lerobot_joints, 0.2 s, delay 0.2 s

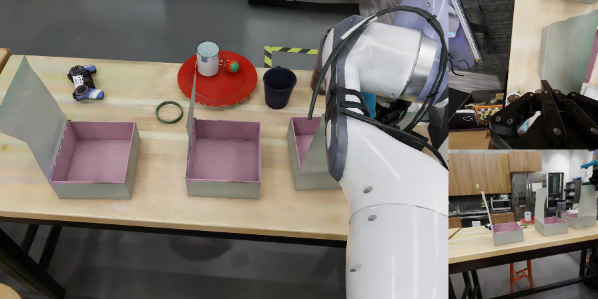R joints -46 -18 9 -107 2 91 68, 380 -268 297, 0 -2 -100, 97 -26 1, 0. Camera 5 175 941, 55 -19 -81, -32 -95 0
{"j1.pos": -45.8, "j2.pos": -17.5, "j3.pos": 8.7, "j4.pos": -106.6, "j5.pos": 2.3, "j6.pos": 91.3, "j7.pos": 67.5, "grip.pos": 0}

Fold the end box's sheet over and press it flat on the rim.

{"j1.pos": -44.5, "j2.pos": -4.8, "j3.pos": 11.7, "j4.pos": -95.4, "j5.pos": 1.3, "j6.pos": 92.0, "j7.pos": 73.0, "grip.pos": 0}
